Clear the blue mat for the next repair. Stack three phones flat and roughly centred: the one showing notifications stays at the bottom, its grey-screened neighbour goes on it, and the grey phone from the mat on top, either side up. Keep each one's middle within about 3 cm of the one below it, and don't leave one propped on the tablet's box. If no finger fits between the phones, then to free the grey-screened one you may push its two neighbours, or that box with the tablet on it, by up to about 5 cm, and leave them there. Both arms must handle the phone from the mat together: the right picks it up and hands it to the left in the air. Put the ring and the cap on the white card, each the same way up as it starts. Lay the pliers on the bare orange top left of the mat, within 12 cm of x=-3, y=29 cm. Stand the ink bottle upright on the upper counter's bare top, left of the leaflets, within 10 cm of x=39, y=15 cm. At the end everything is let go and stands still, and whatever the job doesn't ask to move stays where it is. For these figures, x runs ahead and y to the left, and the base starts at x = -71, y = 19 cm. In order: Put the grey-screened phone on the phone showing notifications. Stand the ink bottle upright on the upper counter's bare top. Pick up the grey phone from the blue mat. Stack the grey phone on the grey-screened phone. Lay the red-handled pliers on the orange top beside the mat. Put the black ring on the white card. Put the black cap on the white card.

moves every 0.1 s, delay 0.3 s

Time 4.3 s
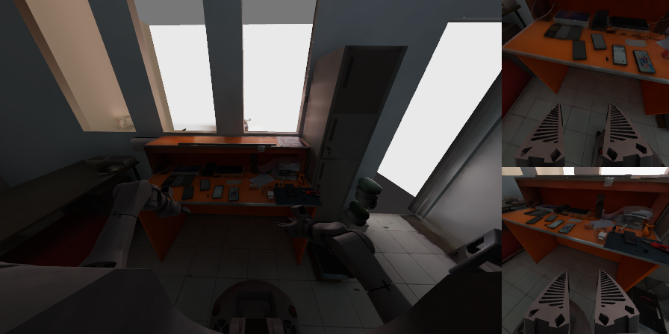C528 R538659385469563571591498542067e568604242 L392660400489584553597498523108e407587277 E500527

R489515479498495500494 L481516483494498498493
R489518476497495500500 L478517483494497499500
R493514482498497500500 L484511489496498500500
R496507491 L488508491497499499500e488488501
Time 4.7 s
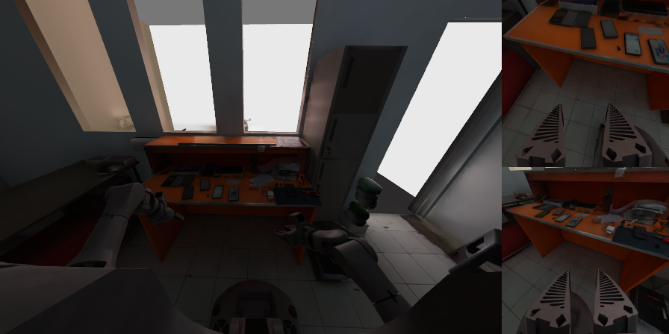C528 R535664378465565567588499547060e570603238 L384667393489588546597499525101e403584277 E500527

R498503496 L488508492497499499500e487487501
R499502498 L483507491497498501500
R499501498 L489505493498499500500
R499501498 L493504495498500500500
